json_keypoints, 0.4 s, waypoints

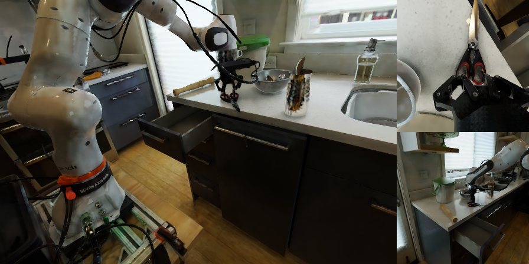R 681 -41 15, 0 0 -100, -74 67 0, 42. Camera -81 -571 368, 60 62 -50, 66 -74 -13
{"arm": {"points": [681.4, -41.3, 135.1, 704.1, -62.2, 15.1, 658.0, -20.1, 15.2]}}

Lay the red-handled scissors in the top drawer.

{"arm": {"points": [686.1, -41.1, 135.9, 692.8, -47.9, 15.9, 678.0, -34.4, 16.0]}}
